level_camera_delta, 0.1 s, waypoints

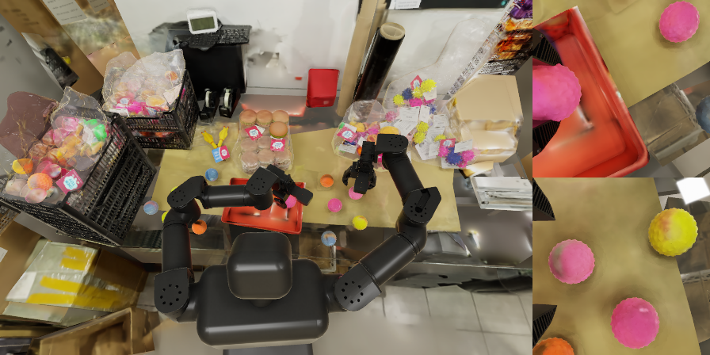R 383 1102 574, 11 99 -4, -95 12 29, 82. L 79 1089 501, 20 98 7, -57 17 -80, 47. Camera 1198, -1 87 49, 100 1 0

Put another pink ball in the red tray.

R504502500500500500500 L508501498500502500458
